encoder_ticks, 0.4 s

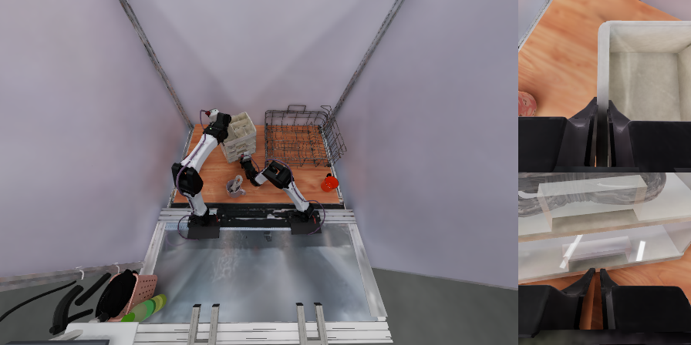R joints 51 138 68 65 34 3, 435 74 32, 96 28 -8, 28 -96 0, 5. L joints -21 106 103 -39 -39 -29, 481 213 245, 76 37 -54, 43 -90 -1, 8. Camera -164 3 936, 47 -4 -88, -4 -100 2
2624,3617,2826,2782,2434,2081,5,1805,3257,3216,1608,1609,1716,8

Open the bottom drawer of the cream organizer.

2578,3623,2832,2780,2282,2060,40,1805,3257,3216,1607,1609,1716,0
